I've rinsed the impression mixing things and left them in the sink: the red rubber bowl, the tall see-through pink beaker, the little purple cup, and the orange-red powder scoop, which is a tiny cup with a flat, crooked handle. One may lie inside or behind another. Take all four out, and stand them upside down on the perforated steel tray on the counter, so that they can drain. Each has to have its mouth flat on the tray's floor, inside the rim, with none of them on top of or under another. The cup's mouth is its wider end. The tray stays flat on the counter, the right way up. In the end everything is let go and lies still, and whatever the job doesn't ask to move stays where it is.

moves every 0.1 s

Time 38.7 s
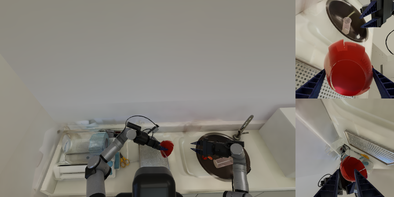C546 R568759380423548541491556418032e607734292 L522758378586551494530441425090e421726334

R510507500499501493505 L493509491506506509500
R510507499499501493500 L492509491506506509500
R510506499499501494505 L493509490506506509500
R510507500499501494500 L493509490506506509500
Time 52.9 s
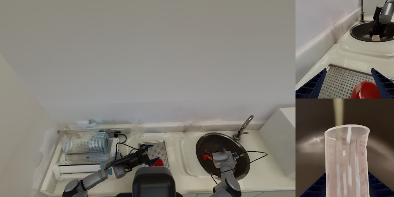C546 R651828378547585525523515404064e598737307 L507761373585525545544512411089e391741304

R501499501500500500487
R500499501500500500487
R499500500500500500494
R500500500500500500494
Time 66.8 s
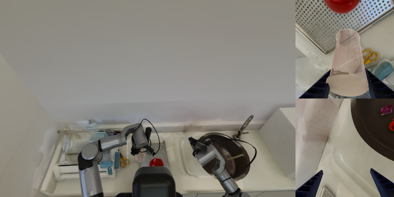C546 R575773389503577564545556431092e606737291 L472759373491599512449506414061e422688336

R504501501 L496502498500501504500
R504501501499500499494 L498502498
R505501501499499499494 L498502499500501502500
R504501501 L498502499e504492499
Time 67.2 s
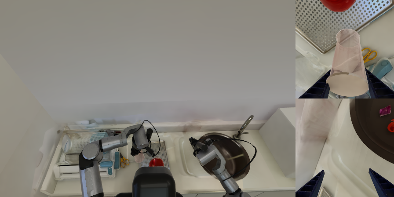C546 R576773389503577563546555430086e606736291 L472760372488599512447504415061e423687336

R505501501 L498502499500501503500e505490499
R505501501499500500500 L496501500500500503500
R505501501 L498502498500500502500
R505500502 L498502499500501502500
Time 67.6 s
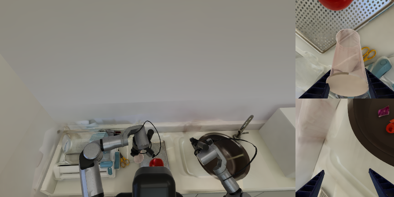C546 R577774389502578562546555430086e606736291 L471760372486598512447503415061e425685336

R504501502500499499500 L498502499
R505502501 L498502498500501503500
R505501501 L497502498500501503500e505493499
R503501501 L499501499e504492499
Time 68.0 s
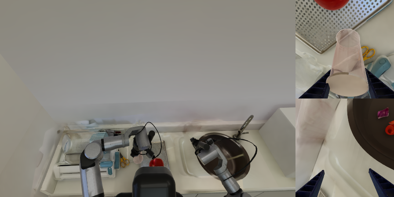C546 R578775389502578562547554430086e607736290 L470761371483598512445501416061e426684336

R502500501
hold
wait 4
R506503501498499499495 L501498501
R511506502497498499495 L503495502500499500500
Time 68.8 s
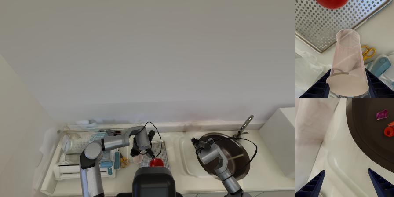C546 R580776389502579561548552430083e607735290 L470760372483598512446501416061e427683336

R511506502497499499500 L504494502
R510506501497499499500 L507495505500499500500
R509506501497498499500 L511496507
R510507501497499499500 L513496507500498500500
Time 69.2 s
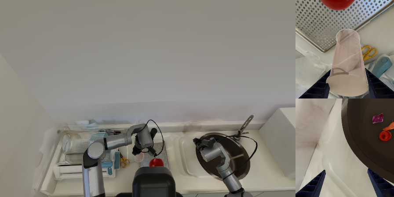C546 R585779389502582557550549429082e608734291 L473759374482598512447501415061e430683336

R506504501 L508497504
R506504501499499500494 L508498505
R507506501498498500494 L510499507500499500500
R510508501497498499495 L513499508
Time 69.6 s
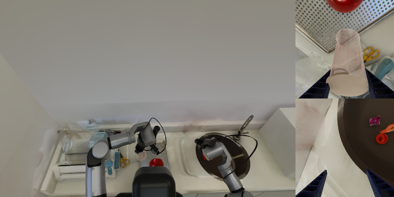C546 R588781390502583555552546428076e608733291 L477758376482598512448501414061e436683337

R506504501 L508499505500499500500
R505504501499499500495 L507499504499498500500
R506506501498499500500 L508500506
R508507500498499500500 L510501506
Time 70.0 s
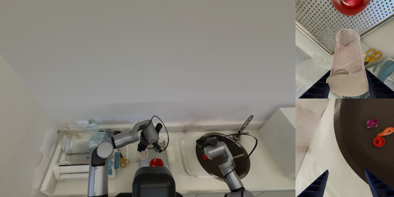C546 R591783390501585553554544428071e608732292 L481758379482598510450500414061e441685337

R506505501498499499500 L508501505500499500500
R504503500 L505500503
R503503500 L504501503
R504504500499499500500 L505502504500499500500
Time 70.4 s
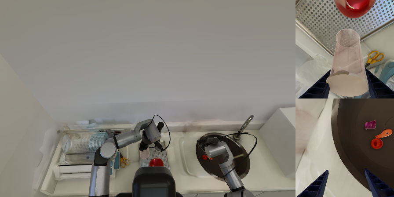C546 R593785390502586552555543428071e608732293 L484759380482598510450500413061e444685338

R504505500498499500500 L506502504
R504504501 L505502504
R503503500499499500500 L505502504500499501500
R502503500 L504501503
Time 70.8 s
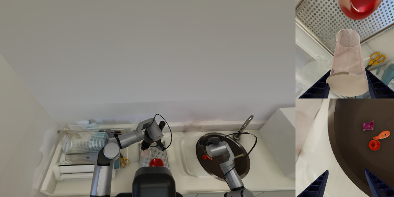C546 R595786390501586550556541428071e608732293 L486759382482598510452500413061e448687337

R502503501499499500500 L503501503
L501501502
R501501500499500500494 L501501501
R501502500499499499494 L501502500
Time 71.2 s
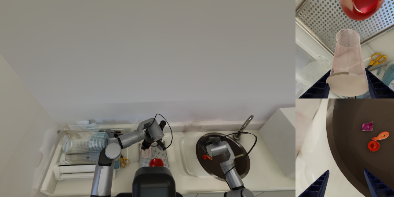C546 R596787390501587549556540428067e608732294 L486760382482598510452500412061e449687337

R502503500499499499495 L501502500
R502503500 L501502501
R502503500 L502503501500499500500
R501503500 L501503501
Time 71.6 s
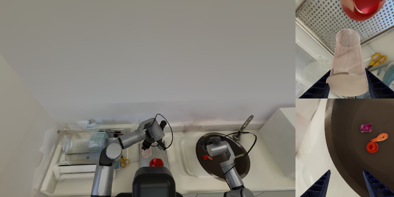C546 R597788390502587549557539428063e607732294 L487760382481598510452500412061e450687337

R502503500499499500500 L501503500
R502504500 L501503500
R501503500499499500500 L501503501
R501503500 L501503501
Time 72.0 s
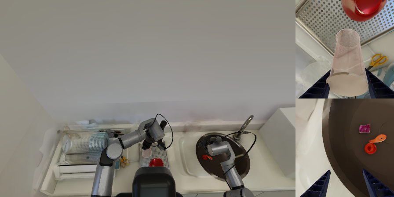C546 R599790390502588548558538428063e607732294 L487761383481598510453500412061e451688337

L501503500
L500502500
hold
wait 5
R503503500498500500500 L501506500501500500500
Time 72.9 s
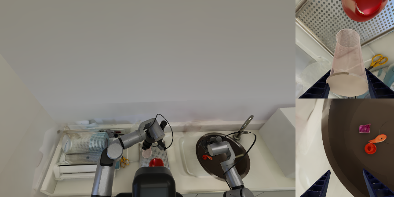C546 R599790390501588547558538428063e607732295 L488762383481598510453500412061e451688337

R505506500498499499500 L501511500503500500500
R507508500498499499500 L500511499503500500500
R507508500498499500500 L499507500502500500500
R506507500498499500495 L499505500
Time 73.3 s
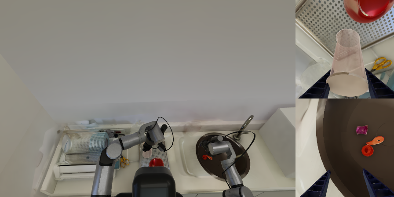C546 R601793390501590545560535428062e607732296 L488765383482597514453503412061e449689338

R506507500498499499495 L499504500
R506508500498499499500 L499502500500500500538
R506508499498499499500 L500500500501500500538
R506508499 L500500500501500500525
